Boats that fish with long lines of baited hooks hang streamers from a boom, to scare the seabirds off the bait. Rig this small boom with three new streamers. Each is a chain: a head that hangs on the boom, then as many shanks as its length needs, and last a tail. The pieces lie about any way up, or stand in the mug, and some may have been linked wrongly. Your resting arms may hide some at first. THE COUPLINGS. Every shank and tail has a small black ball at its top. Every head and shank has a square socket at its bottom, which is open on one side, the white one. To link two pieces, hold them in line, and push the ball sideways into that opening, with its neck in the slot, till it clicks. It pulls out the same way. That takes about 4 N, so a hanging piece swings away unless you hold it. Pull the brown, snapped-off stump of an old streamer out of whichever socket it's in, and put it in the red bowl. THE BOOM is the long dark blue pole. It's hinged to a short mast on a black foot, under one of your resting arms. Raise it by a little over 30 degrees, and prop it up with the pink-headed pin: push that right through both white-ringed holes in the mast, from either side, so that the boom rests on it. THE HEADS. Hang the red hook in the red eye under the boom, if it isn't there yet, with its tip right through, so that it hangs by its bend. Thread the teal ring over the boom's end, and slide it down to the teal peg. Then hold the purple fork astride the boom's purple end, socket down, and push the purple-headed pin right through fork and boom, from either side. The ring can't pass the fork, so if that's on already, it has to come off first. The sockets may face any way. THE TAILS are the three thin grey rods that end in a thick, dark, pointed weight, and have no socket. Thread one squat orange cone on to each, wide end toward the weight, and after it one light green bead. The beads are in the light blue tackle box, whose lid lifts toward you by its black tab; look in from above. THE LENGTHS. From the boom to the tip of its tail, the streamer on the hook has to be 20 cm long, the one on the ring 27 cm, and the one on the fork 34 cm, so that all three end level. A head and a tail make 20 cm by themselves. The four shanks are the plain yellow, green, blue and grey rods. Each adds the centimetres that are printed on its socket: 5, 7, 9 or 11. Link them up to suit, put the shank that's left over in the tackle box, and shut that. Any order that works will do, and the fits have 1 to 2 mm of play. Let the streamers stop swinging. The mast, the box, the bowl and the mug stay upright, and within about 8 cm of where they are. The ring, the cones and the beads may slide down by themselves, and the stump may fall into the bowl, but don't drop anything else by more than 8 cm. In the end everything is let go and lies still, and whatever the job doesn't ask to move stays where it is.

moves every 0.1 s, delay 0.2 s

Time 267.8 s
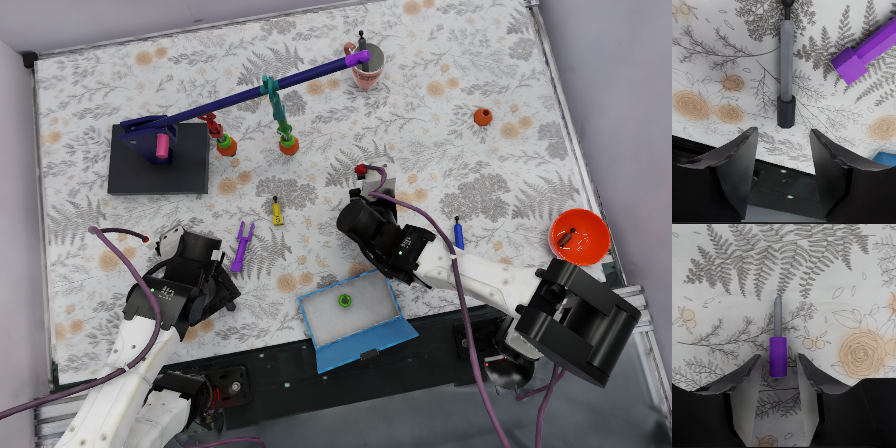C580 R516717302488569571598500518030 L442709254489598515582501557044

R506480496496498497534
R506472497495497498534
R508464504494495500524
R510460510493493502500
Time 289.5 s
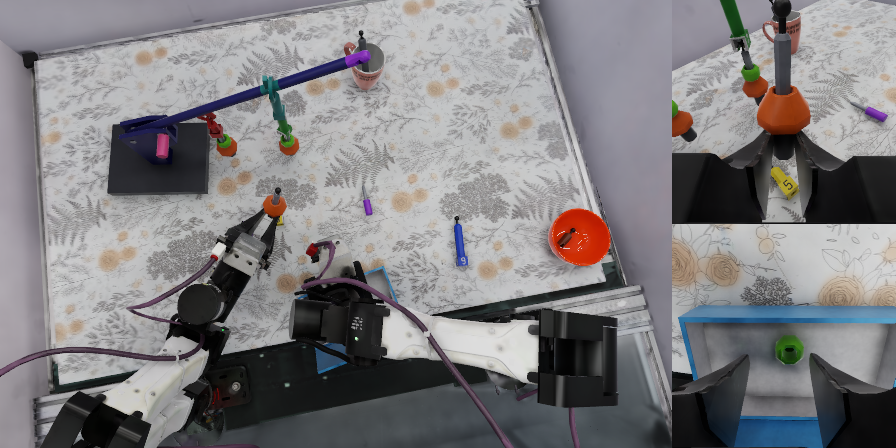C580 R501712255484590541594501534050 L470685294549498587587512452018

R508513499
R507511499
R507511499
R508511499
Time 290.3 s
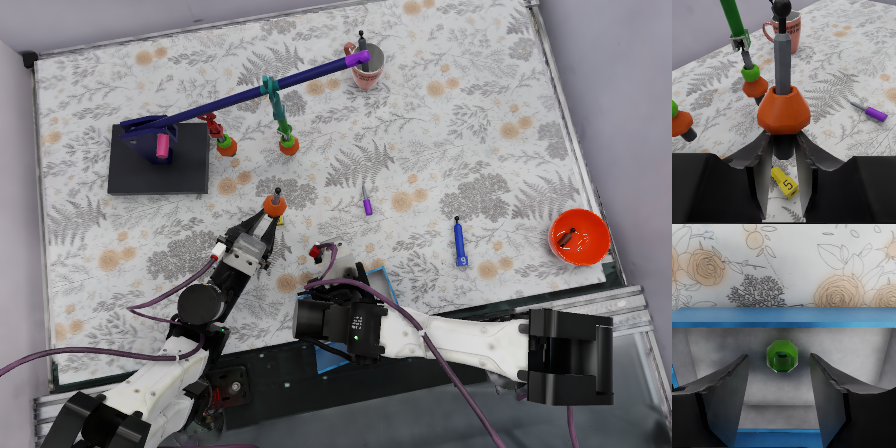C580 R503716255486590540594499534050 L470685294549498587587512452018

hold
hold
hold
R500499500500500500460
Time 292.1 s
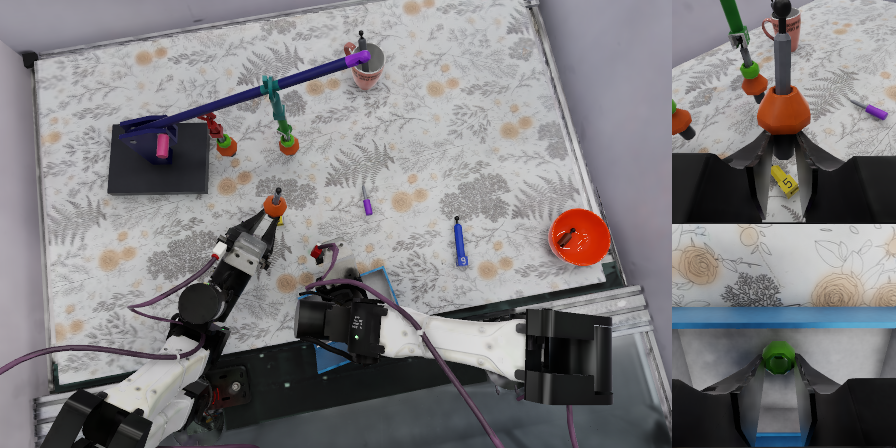C580 R503716255486591540594500534024 L470686293549500587587512452018

R509467500500496495490 L500496500
R500453504500488500490 L500496500
R493444507500480503490 L499496500
R489436512499469506490 L504493498502502499490
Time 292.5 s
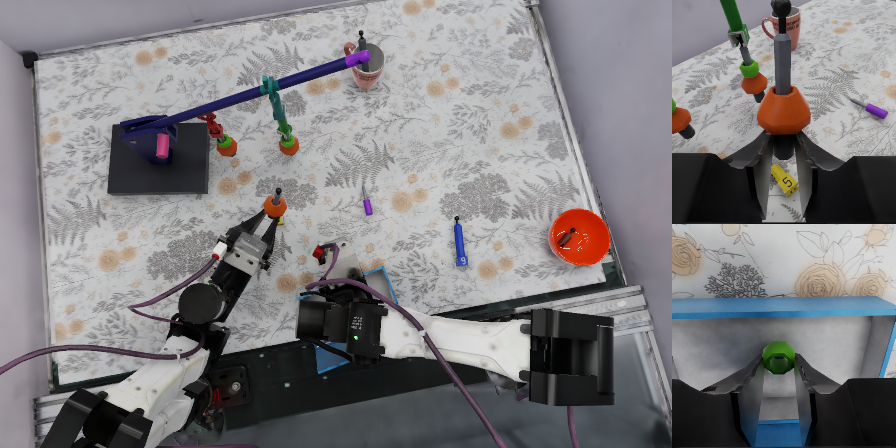C580 R506713255491591539593494535024 L470686293549500587587512452018

R486432515499459508490 L509491495503505499490
R487427518499452510490 L519493487502511499490
R489423519499447512490 L528495479502516499490
R490421520500447514490 L538496470502521500490
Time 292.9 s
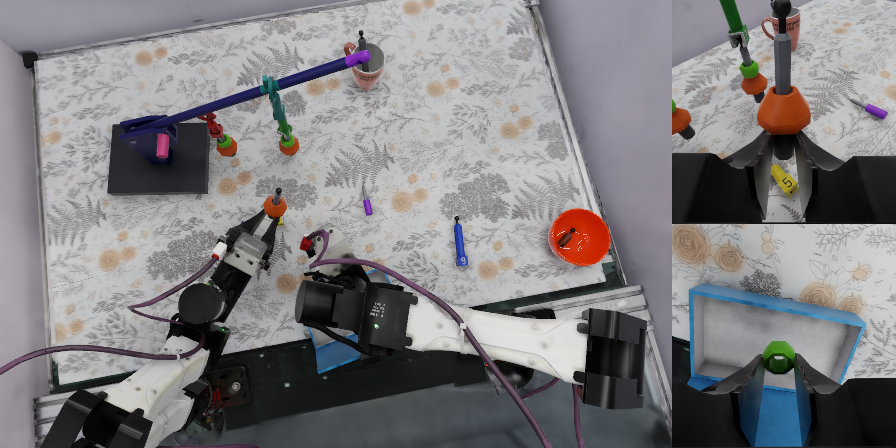C580 R503694260474591532580502560024 L471686293550499586586512450018

R492421521500449516490 L543498465502524500490
R491430522502458516490 L539497467502522499490
R491437523504466516490 L534497470502520499490
R489454521505478513490 L524497478501514499490
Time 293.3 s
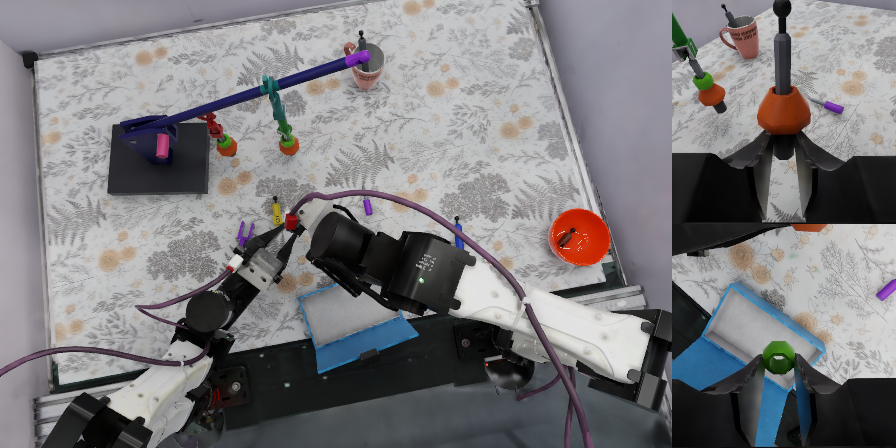C580 R500672271451586517550512586024 L483686285567499574574512434018

R486468520505486510490 L517499484501510499490
R488484513503491506490 L510500490500506500490
R491491508502494504490 L506500493500504500490
R493492503501495504490 L504500496
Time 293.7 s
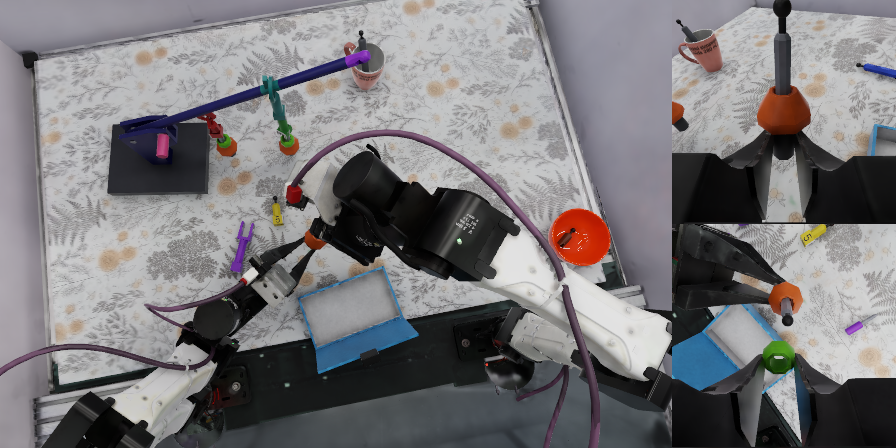C580 R498662279441580513536512592024 L489685280575497566566513426018

R493490501501496504490 L503500497
R493490501501497504490 L502501497
R493490501502497504490 L502501497
R492490501502497504490 L502500497
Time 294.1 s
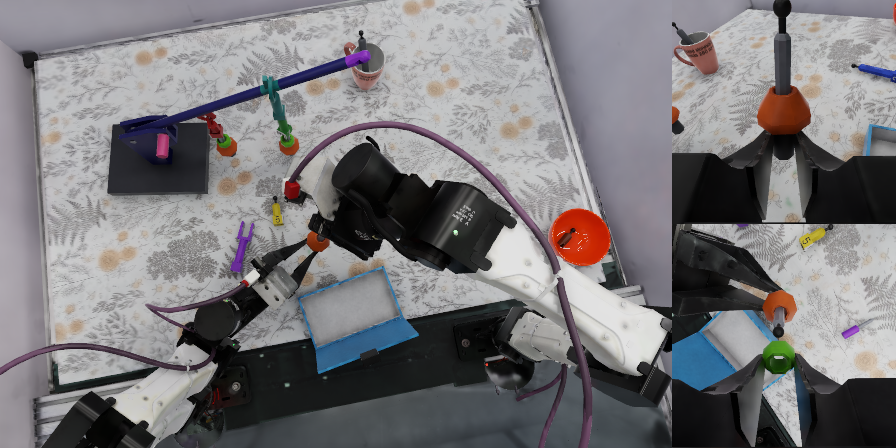C580 R498662279441580511535513593024 L489685279575497566565513425018

R493491501502497504490 L502500497
R494493501501498503490 L501501498
R496496501
R497498502
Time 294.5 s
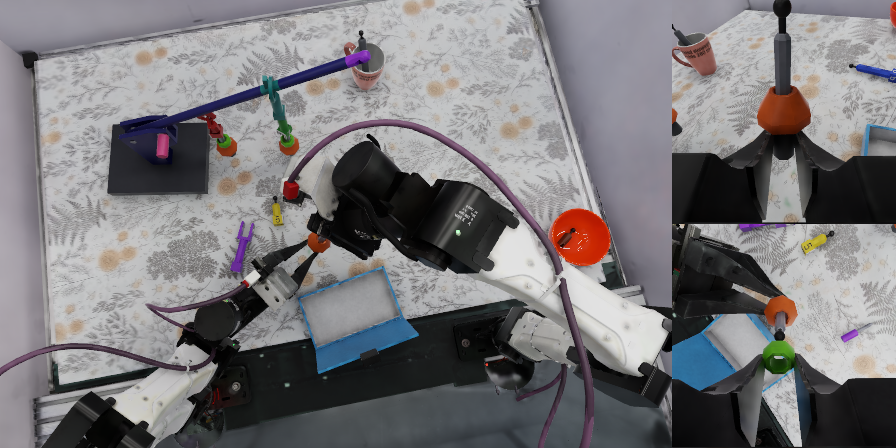C580 R497660279439579511533512594024 L490685279576497564564513424018

R498499502
R499500502
R499499501
hold
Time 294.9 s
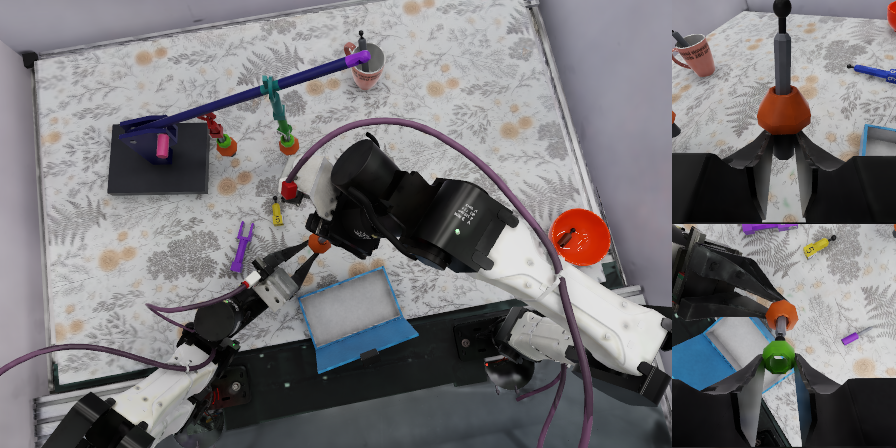C580 R497660279439578510532513594024 L490685278577497564564513424018

hold
hold
hold
R500501500
hold
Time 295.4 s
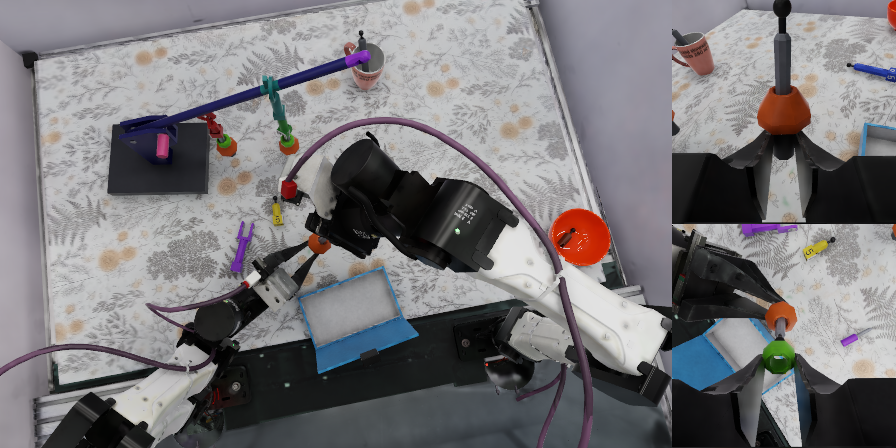C580 R496660279438578511532513594024 L490686278577498564564513424018

R499503500
R498504500
R498506500
R498509499
R499511498
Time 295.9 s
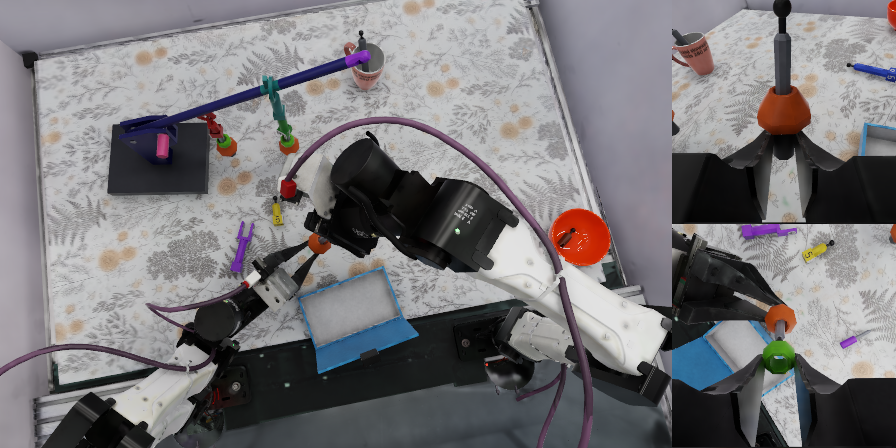C580 R496659280437577511532512594024 L490686278577498564564512424018

R500514498
R502516496498500497490
R503516495498500496490
R503514495498500497490
